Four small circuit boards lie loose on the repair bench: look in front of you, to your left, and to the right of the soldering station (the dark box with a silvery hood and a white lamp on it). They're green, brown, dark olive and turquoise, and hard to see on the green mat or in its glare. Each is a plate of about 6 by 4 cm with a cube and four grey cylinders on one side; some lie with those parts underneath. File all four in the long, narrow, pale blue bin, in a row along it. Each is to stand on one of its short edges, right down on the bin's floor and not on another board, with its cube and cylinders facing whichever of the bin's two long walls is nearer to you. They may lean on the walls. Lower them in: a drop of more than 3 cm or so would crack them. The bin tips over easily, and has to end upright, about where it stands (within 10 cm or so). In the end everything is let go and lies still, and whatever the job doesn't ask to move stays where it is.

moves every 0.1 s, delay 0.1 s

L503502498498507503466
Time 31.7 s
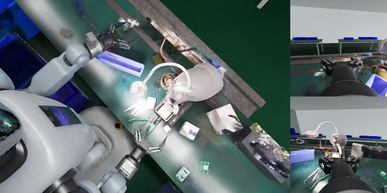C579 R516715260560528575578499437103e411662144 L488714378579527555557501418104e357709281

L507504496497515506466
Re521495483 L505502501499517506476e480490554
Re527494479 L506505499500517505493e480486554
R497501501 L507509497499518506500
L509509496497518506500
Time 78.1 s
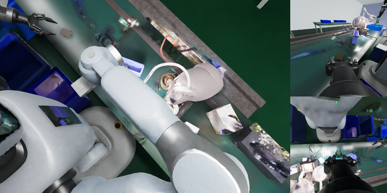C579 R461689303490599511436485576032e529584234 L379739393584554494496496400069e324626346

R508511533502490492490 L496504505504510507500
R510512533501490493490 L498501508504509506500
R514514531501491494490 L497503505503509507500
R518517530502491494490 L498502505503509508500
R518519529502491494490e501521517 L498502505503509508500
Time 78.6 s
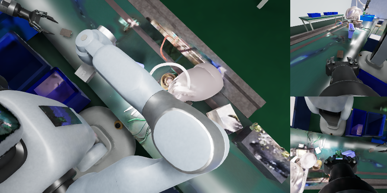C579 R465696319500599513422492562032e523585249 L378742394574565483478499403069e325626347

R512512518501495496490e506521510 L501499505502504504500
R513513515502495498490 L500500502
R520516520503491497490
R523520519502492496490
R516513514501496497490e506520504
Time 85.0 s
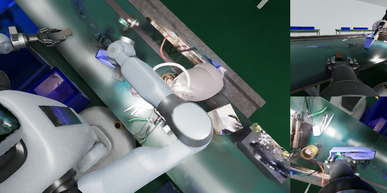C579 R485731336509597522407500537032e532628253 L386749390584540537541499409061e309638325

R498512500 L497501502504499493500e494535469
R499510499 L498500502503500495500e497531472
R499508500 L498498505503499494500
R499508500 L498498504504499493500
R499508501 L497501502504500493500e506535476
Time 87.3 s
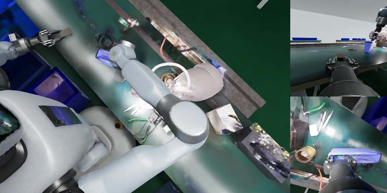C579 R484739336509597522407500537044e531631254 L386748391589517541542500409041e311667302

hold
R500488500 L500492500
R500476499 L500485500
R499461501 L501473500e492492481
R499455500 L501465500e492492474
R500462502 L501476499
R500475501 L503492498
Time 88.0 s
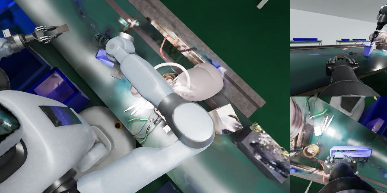C579 R484724337509597522407500537044e532624253 L385738392589518542542500409041e308664296

R500484499 L502500498e505512486
R500486499 Le506516483
R500488499 L500497501
R500490499
R500492499
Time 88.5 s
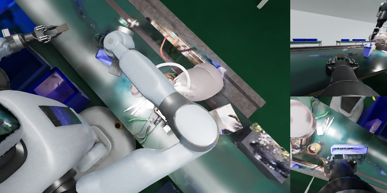C579 R485716337509597522407500537044e532619252 L386737391589517541542500409041e309667292

R500492499 Le508516485
R499491499 Le509518484
R500492499 L500499502
R500495499
R500498499
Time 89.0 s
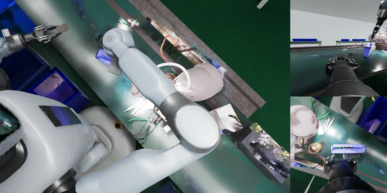C579 R485712337509597522407500537044e532617252 L386737391589517541542500409041e311670289

hold
hold
hold
hold
hold
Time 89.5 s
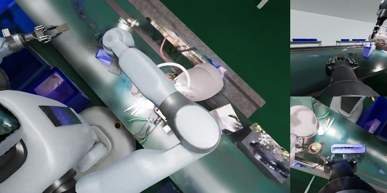C579 R485712337509597522407500537044e532616252 L386737391590517541542500409041e311671288

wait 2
R489493492498505501500 L504490494495498498490
R477487484497509503500 L509480488491496496490
R470483484498509503500 L513473484491497495490
R482490489499506502500e494482505 L511481489495499496490
R483490488499506502500e493478504 L510481490494498496490
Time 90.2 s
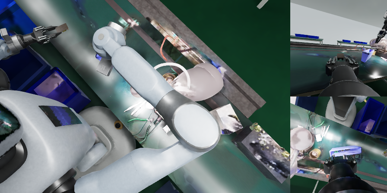C579 R476707331507598518412498548044e531614253 L388730388588518543546488412041e308666282

R481487482497510502500 L510478488490496495490
R474485480497510503500 L513474484490496495490
R476485479498511505500 L514472484490495496490
R478486476499511505500e498478492 L515472484489495496490
R481487477499511505500e498474491 L515472484490496496490
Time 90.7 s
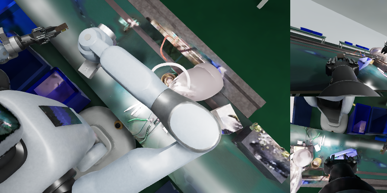C579 R465700321503599512424494565044e530607252 L393719382586520548552469420041e306657273

R486487474501510505500 L514473484490496496490
R489488470504510507500 L513473484489495497490
R489489471504508507500 L513475486490495497490
R495492469503508508500e515497462 L514475485490495498490
R501494466503509509500e518500451 L514475484488494499490
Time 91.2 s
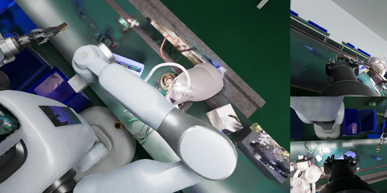C579 R459694307493598516439483577044e534601240 L398707375581525552557451434041e305647262

R505496471502508507500 L514477486490496500490
R506499471500509508500 L515480486490497501490
R510499469499511509500 L515481486487496503490
R509500474499509507500 L514483487490498502490
R510501474498509508500 L517487487491501504490
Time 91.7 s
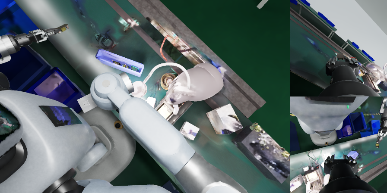C579 R463692292482596520457474586045e541605215 L403698370576538553564440452041e304636256

R514501471497511509500 L517493488488501507490
R513501476497510507500 L519491489491503505490e492478521
R513502476497509507500 L519495488492505505490e491475531
R517503472497511509500 L519501488490507508490
R515503475497510507500 L519500489492507507490
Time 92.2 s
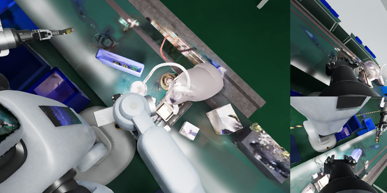C579 R471692279472594520477473594045e541611190 L411695365572555541569438462041e301626266

R515503476496509507500e486507457 L519501490494507507490e495475544
R517503473496510509500 L521504489492508508490e497470554
R519502478497510507500 L519505489493508507490
R510501490498506503500 L521506488494509509490
R503501498 L527509487492511512490e510485570
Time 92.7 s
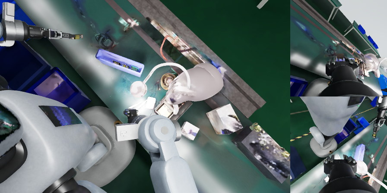C579 R479693267464591520495477597045e533617167 L421697359568569524572443461041e300617290

L532509486493511513490e518486581
L530513487494509514490
L520508491496506509490
L520509492497504509490
L524514490497503514490
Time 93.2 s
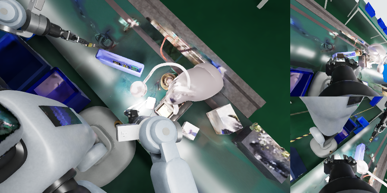C579 R479693267464591520496478597045e533617166 L434702354554584506577454456041e309617323

L524509490498503510490
L518509494500500509490
L515512495501497511490
L517510492500498509490
L512507495500498506490
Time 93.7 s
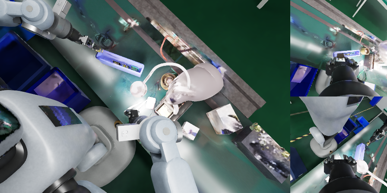C579 R479693267464591520497478597045e533617166 L443708350537593505584469456041e325626347

L509506498501497505490
L507506498501497505490
L507506497501497505490
L505506497501497505490
Re500494501 L505506496500498504490
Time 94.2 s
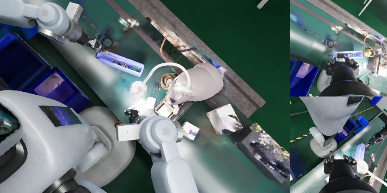C579 R479693267464591519497478597045e533617166 L448711349526596509590479461041e339631358

Re500494501 L505506498500497504490
L504505498501497504490
L502503498e510508504
Le502506500
hold
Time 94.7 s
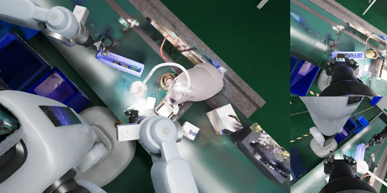C579 R479693267464591519497478597045e533616166 L450713348521597511592484464041e346635362

hold
hold
hold
L500513500498501502490
L500525501497502505490
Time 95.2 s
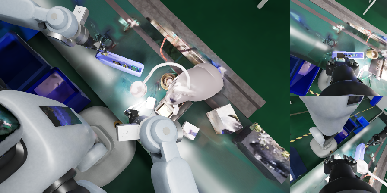C579 R479693267464591519497478597045e533616166 L450713348520597511592485464041e346635362

L499532502496501507490
L500531502496500507490
L500529503496500506490
L500525502496500505490
L500517502498499504490
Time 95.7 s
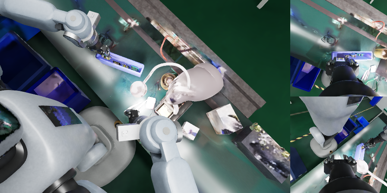C579 R479693267464591519497478597045e533616166 L450728349510599503592492463041e354641365

L500514500498500503490
L499513500498500503490
L499513500498500503490
L500510499
L499508499499500502490
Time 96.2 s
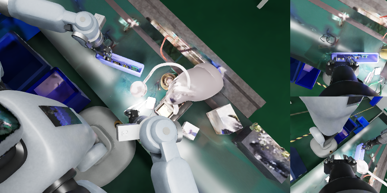C579 R479693267464591519497478597045e533616166 L451735350505600500593496463041e359643366

L500508499
L500508499499500501490
L499508499499500502490
L500506500
L499503499
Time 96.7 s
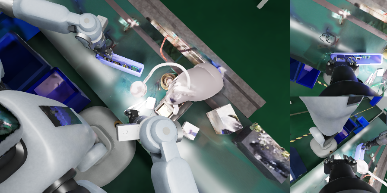C579 R479693267464591519497478597045e533616166 L451739349502600499593497463041e361645367

Le500495501
Le500495501
hold
hold
hold
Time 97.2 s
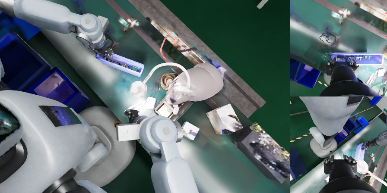C579 R479693267464591519497478597045e533616166 L451739349502600499593498462041e362644367

hold
L500500500500500500514
L500500500500500499507
hold
hold
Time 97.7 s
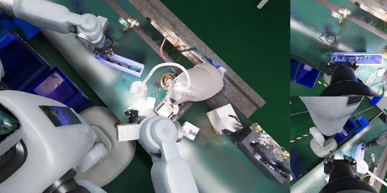C579 R479693267464591519497478597045e533616166 L451739349503600499593497463048e361644367

hold
hold
L500487500501500498500
L500474500502499496500
L500463499504499493500
L500460497506500491500
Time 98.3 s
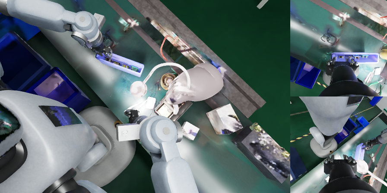C579 R479693267464591519497478597045e533616166 L450733350506600501593495464048e357641366

L498458491507500491522
L498456486507500491522
L497457482507501492516
L497458481508501493505
L499475487505501496500
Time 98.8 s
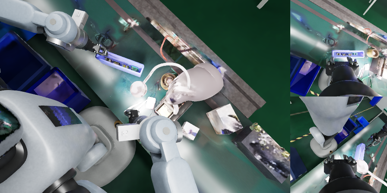C579 R479693267464591519497478597045e533616166 L449713346520597513592486464069e347635363

L500492495
L500499500
hold
hold
hold
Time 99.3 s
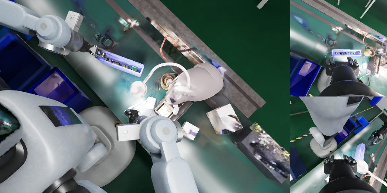C579 R479693267464591519497478597045e533616166 L449707342523596516591485463070e346634363

hold
hold
hold
hold
hold
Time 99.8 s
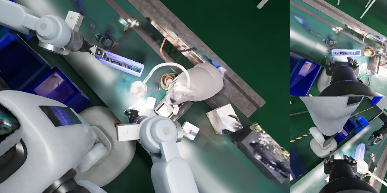C579 R479693267464591519497478597045e533616166 L449707342523596517591485463070e346634363

hold
hold
hold
hold
hold
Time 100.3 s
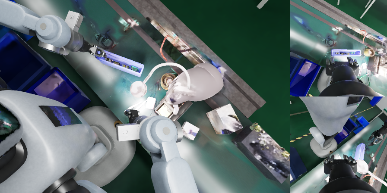C579 R479693267464591519497478597045e533616166 L449707342523596517591485463070e346634363

done
